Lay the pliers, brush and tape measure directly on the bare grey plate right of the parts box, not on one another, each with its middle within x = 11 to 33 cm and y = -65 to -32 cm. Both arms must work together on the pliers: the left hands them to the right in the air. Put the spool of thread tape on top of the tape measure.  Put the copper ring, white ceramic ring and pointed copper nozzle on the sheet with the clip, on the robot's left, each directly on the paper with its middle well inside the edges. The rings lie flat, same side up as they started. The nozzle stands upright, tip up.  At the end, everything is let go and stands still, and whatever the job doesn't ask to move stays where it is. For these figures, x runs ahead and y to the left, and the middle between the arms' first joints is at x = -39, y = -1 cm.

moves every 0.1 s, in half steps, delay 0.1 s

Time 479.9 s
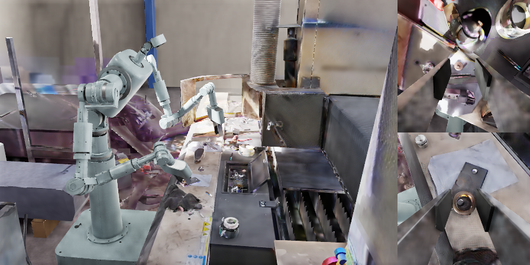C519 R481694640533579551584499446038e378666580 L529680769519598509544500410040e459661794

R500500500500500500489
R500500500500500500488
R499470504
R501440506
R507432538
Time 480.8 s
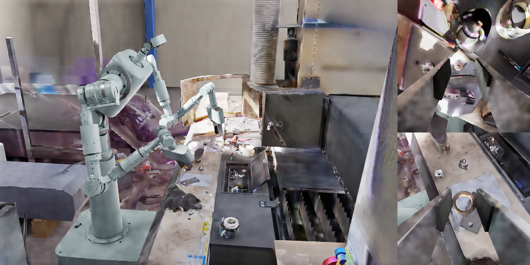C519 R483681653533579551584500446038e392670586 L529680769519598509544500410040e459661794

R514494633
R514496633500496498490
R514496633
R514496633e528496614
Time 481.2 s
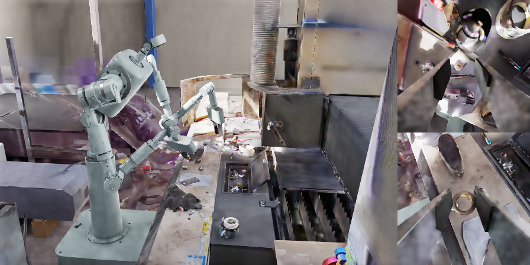C519 R486680684532579552585499448038e403672607 L529680769519598509544500410040e459661794

R512496633e521490618
R510496635502496500490
R512496633
R514496633
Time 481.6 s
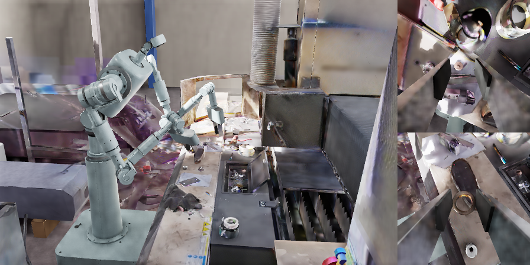C519 R490681711532579552586499449038e408670628 L529680769519598509544500410040e459661794

R512496633500496500490
R511498631
R513498629
R509518610
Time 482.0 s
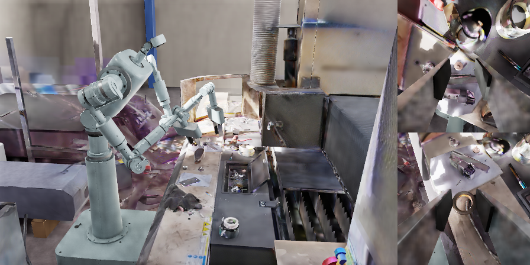C519 R493681738531579553586500450038e414665645 L529680769519598509544500410040e459661794

R507538589
R503548547
R501550516
R500544502
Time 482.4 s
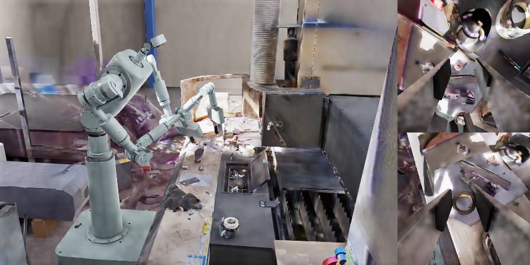C519 R494688755531579553587500450038e416661654 L529680769519598509544500410040e459661794

R498538500
R498520500
R498506500
hold
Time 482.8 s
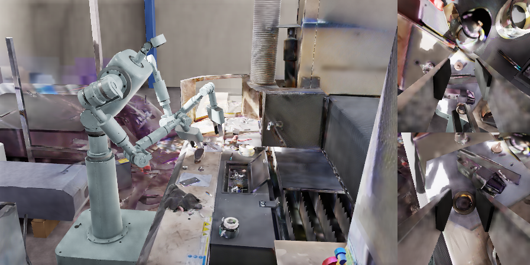C519 R495694754531579553587499450038e414662652 L529680769519598509544500410040e459661794

hold
hold
R500500500500498500516
R500500500500498500516
R502498500500500500507
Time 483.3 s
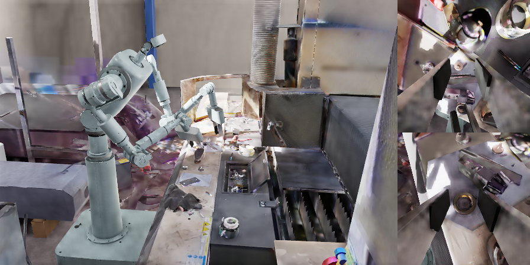C519 R494694754531579553587499451050e414662652 L529680769519598509544500410040e459661794

hold
hold
hold
R496472489
R490444478
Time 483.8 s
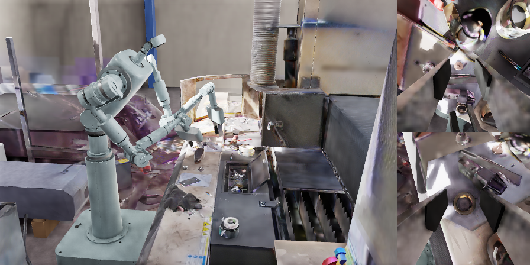C519 R494693754530579553587499451054e415662652 L529680769519598509544500410040e459661794

R497436455500494500500
R501440433500486500500
R513462403498474500500
R521482382496462501500
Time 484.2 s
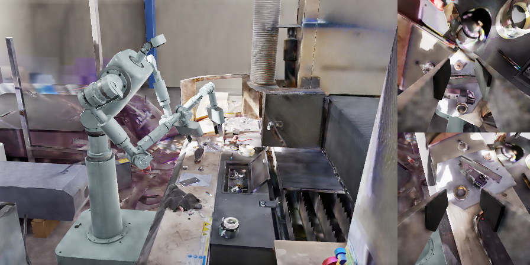C519 R492681743525580555591500459054e419663647 L529680769519598509544500410040e459661794

R526498381494460501500
R528502391494462501500e546496452
R521512425496478501500e512498482
R514518458
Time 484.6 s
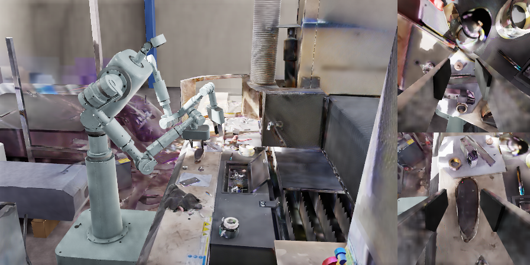C519 R497681719509582556599499486054e429663634 L529680769519598509544500410040e459661794

R504514480
R501504494
hold
hold
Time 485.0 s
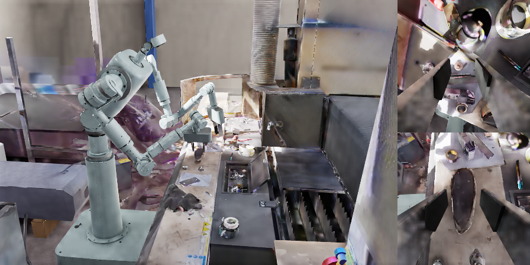C519 R498683716508582556599500487054e428664633 L529680769519598509544500410040e459661794

R500500500500500500531
R500500500500500500531
R500500500500500500514
hold
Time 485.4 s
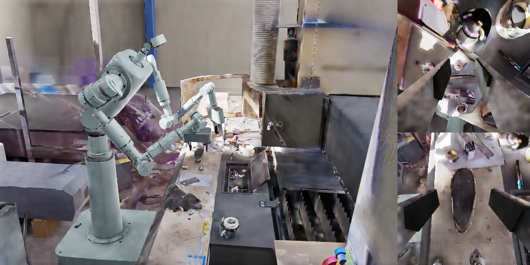C519 R498683716508582556599500487085e428664633 L529680769519598509544500410040e459661794

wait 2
R501522506
R504542513
R501546515
R499542514500502500500e471506521
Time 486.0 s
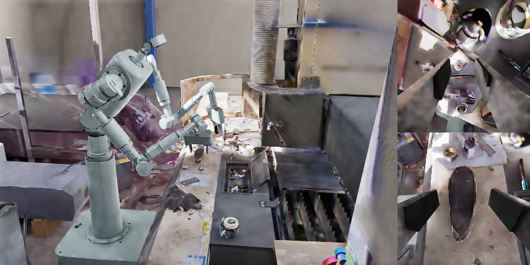C519 R498687718508582557599500487085e427664633 L529680769519598509544500410040e459661794

R500534510e473504525
R498526510
R499514506
R498504502
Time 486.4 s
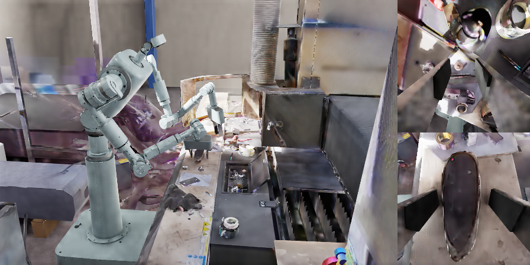C519 R499695719509582556599499486085e423665635 L529680769519598509544500410040e459661794

hold
hold
R500500500500500500460
R500500500500500500460
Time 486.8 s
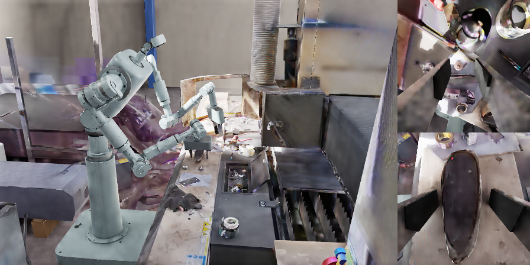C519 R499695719508582556599500486076e423665635 L529680769519598509544500410040e459661794

R500500500500500500476
R500500500500500500489
R500500500500500500489
R500500500500500500490
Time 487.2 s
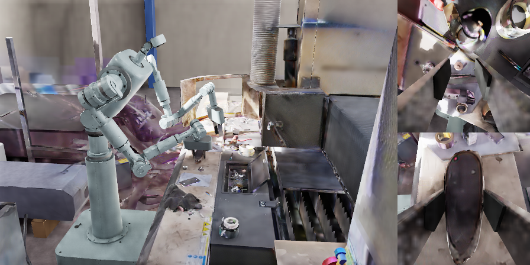C519 R499695719508582556599500486055e423665636 L529680769519598509544500410040e459661794

R504472493
R507444483
R525448448500520500490
R539464414500540500490
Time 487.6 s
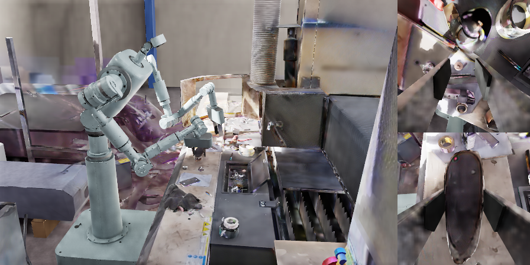C519 R500688716509583556599500483055e424665635 L529680769519598509544500410040e459661794

R546484393500546498490
R548498381500546498490e462516478
R547502377500546500490e465514481
R546502381500546502490
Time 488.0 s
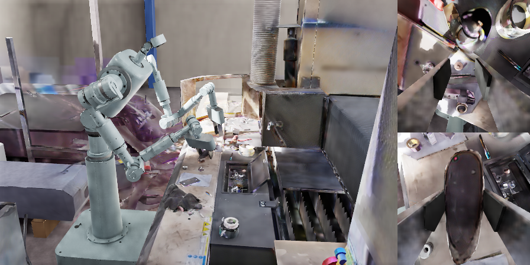C519 R509685694528582550588500452055e419667630 L529680769519598509544500410040e459661794

R548502379500548500490
R549500377500548500490
R547502377500546500490
R549500377500546500490
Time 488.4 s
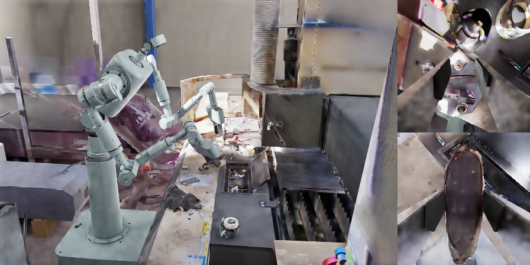C519 R520685669543582538566500425055e415669626 L529680769519598509544500410040e459661794

R547502379500546500490
R548500379500546500490
R548500379500546500490
R548500379500546500490e520494502
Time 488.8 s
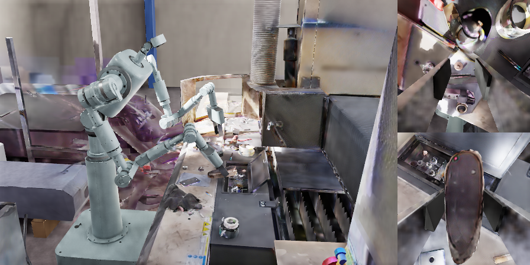C519 R530685643553582521536500407055e416669623 L529680769519598509544500410040e459661794

R546502381500548500490e523492507
R548504383500550500490
R539522406500538500490
R530542429500526500490
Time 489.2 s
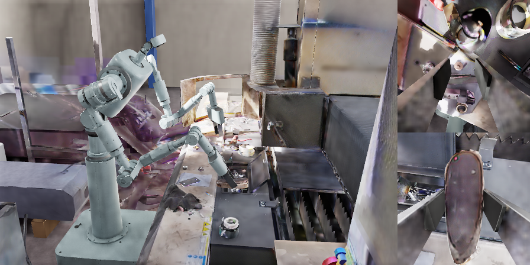C519 R540686617557582500501499400055e420668623 L529680769519598509544500410040e459661794

R514554460500512500490
R503552486
R498546498
R498536500
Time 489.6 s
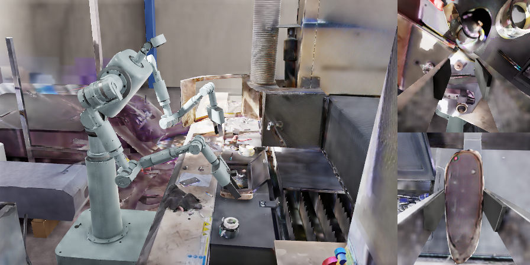C519 R543695610558582496493500400055e419668622 L529680769519598509544500410040e459661794

R498518500
R498506500
hold
hold
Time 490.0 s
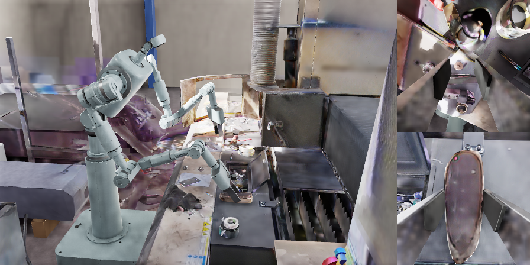C519 R543699610557582496492500400055e417668622 L529680769519598509544500410040e459661794

R500500498500500500517
R500500498500500500517
R500500500500500500507
hold
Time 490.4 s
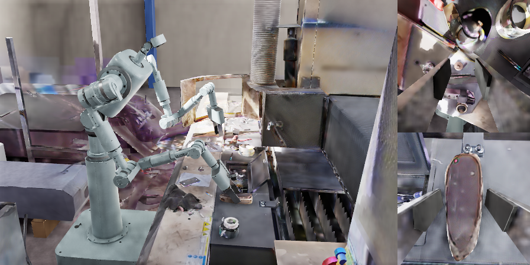C519 R543699610557582496493500400072e417668622 L529680769519598509544500410040e459661794

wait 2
R494480501
R487460502
R485448501
R485442501
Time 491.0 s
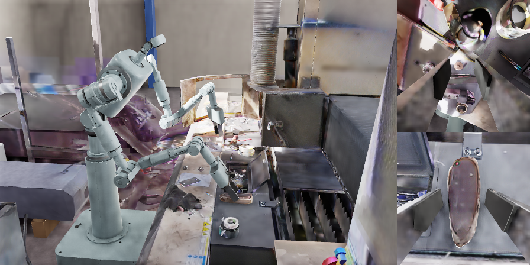C519 R541695610557582496493500400072e418668622 L529680769519598509544500410040e459661794

R488452500
R492464500
R496482501
R500494500
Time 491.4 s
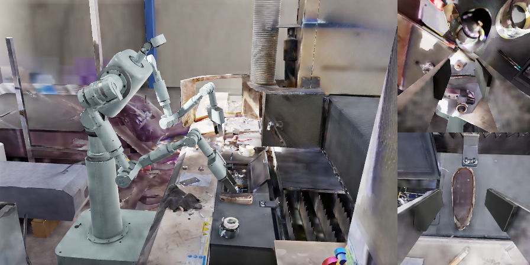C519 R538686610557582496493500400072e420668622 L529680769519598509544500410040e459661794

hold
hold
L516506509501492496500e499500496
L557520532504474491500e500498482
L592536559509458485500e500494467
